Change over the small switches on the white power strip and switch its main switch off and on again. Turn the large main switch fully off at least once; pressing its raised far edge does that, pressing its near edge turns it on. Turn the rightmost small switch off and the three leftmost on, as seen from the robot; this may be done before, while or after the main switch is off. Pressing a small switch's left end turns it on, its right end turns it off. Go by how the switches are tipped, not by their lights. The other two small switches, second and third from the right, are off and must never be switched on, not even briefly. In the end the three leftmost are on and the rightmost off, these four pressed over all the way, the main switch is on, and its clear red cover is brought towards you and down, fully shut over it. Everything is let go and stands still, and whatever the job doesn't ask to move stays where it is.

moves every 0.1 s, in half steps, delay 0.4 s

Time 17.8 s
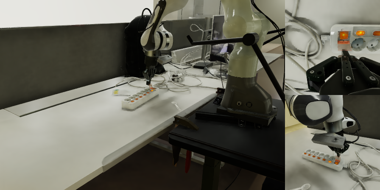C518 R509598606489599506450499414000e564449542

R529496481
R521500487
R515502489
R508504494
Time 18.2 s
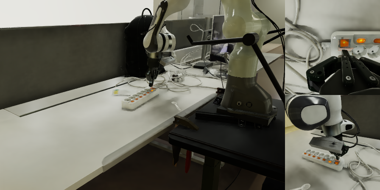C518 R514600603489599506448499414000e565448543

R506504498
R502506499
R503508501
R503512501
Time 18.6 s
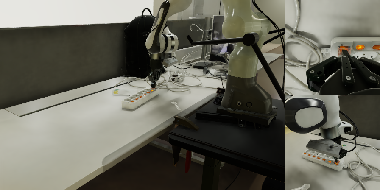C518 R516601602489599506448499414000e566448543

R503514501
R503518501
R503522501
R502494504
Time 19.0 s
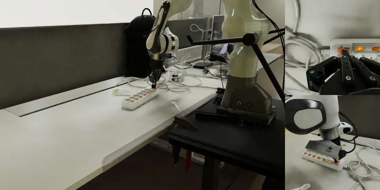C518 R517601601489599506448499414000e566448543

R502468504
R495464478
R489462453
R491480443
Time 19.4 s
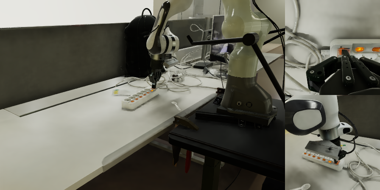C518 R517601601489599506449500414000e567448542

R492498445
R498504464
R499504483
R500500494
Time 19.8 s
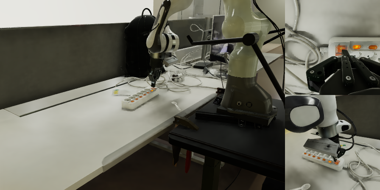C518 R515598598488599507450500413000e567446541

R499500498
hold
hold
R497504499
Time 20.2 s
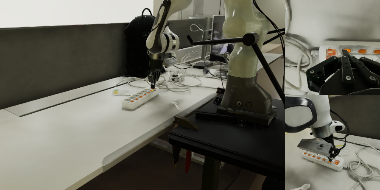C518 R515599593489599505451499413000e567445539

R497508499
R497512499
R497516497
R497518497
R497520499
R499522498
